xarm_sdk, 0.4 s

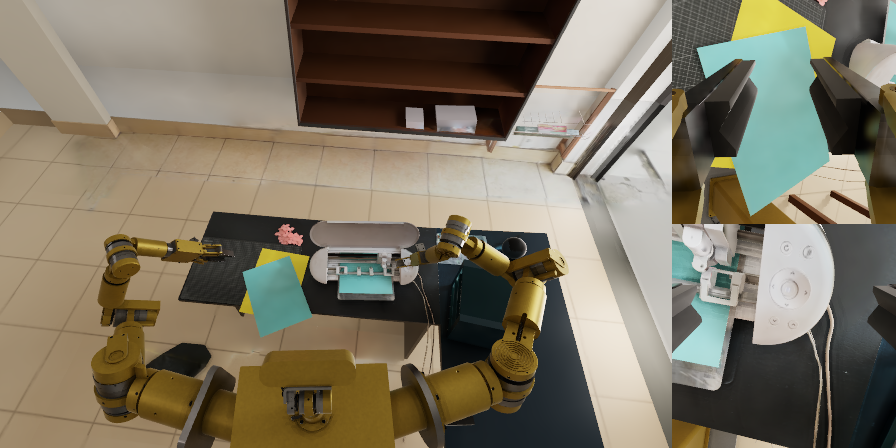R 475 -343 171, 39 4 -92, 14 -99 2, 91. L 482 342 234, 33 -52 -79, 9 -82 57, 32. Camera -137 -40 1335, 56 -1 -83, -2 -100 0
right.set_servo_cartesian([475.3, -342.5, 170.9, 178.9, -22.8, 8.6])
right.set_gripper_position(846)
left.set_servo_cartesian([482.2, 342.3, 233.8, 144.1, -12.8, 15.6])
left.set_gripper_position(298)

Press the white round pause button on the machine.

right.set_servo_cartesian([498.0, -377.0, 123.1, 179.5, -13.1, 25.1])
left.set_servo_cartesian([452.2, 242.2, 189.1, 133.2, -8.9, 17.7])
left.set_gripper_position(198)
